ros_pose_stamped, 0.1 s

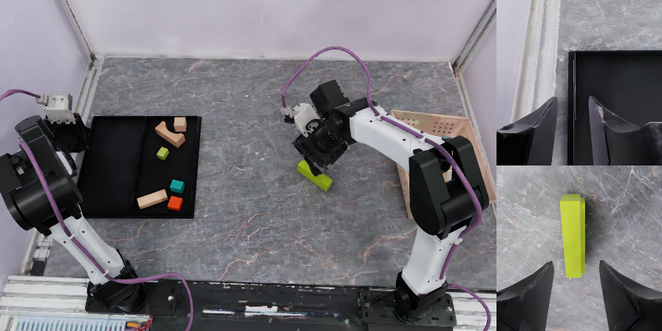R 330 -121 71, 20 27 -94, 76 -65 -3, 45. L 415 502 75, 92 2 -39, 3 -100 1, 28. Camera -184 24 955, 50 3 -87, 4 -100 -1
right_pose: {position: {x: 0.3300, y: -0.1205, z: 0.0707}, orientation: {x: -0.895, y: -0.413, z: -0.148, w: 0.083}}
right_gripper: {position: 0.0451}
left_pose: {position: {x: 0.4146, y: 0.5019, z: 0.0752}, orientation: {x: -0.832, y: -0.014, z: -0.554, w: 0.005}}
left_gripper: {position: 0.0281}

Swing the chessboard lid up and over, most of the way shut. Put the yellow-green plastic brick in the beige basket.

right_pose: {position: {x: 0.3329, y: -0.1134, z: 0.0685}, orientation: {x: -0.890, y: -0.422, z: -0.154, w: 0.077}}
right_gripper: {position: 0.0456}
left_pose: {position: {x: 0.4144, y: 0.5020, z: 0.0751}, orientation: {x: -0.832, y: -0.014, z: -0.554, w: 0.005}}
left_gripper: {position: 0.0280}
